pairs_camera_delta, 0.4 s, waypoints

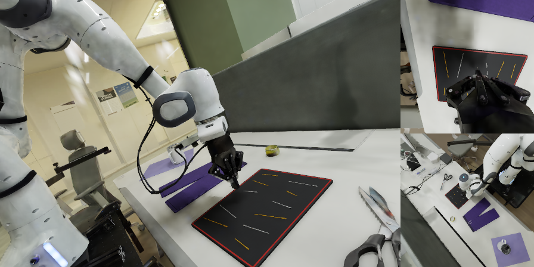R 101 150 607, 36 91 20, 74 -41 53, 1. Camera 353, -37 -91 -20

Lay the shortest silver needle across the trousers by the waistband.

position x=-22 y=-19 z=+135 rotation rx=+3.0 ry=+7.8 rz=+1.2 grip=-1
